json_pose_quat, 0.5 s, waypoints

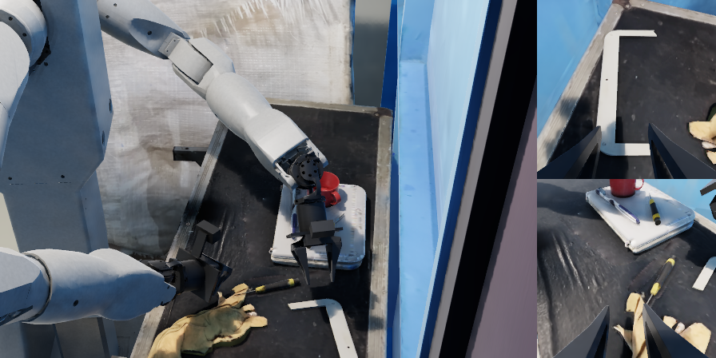R 359 -230 83, 58 64 -50, 74 -67 -1, 32. L 550 -279 98, 7 -72 -69, -99 -10 0, 46. Camera 384 -1293 1139, 5 79 -62, 100 -7 0
{"right": {"position": [0.359, -0.230, 0.083], "rotation": [0.205, -0.794, -0.349, -0.454], "gripper": 0.032}, "left": {"position": [0.550, -0.279, 0.098], "rotation": [0.263, 0.683, -0.617, 0.292], "gripper": 0.046}}

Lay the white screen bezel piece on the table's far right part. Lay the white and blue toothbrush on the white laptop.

{"left": {"position": [0.552, -0.277, 0.100], "rotation": [0.260, 0.687, -0.612, 0.293]}}
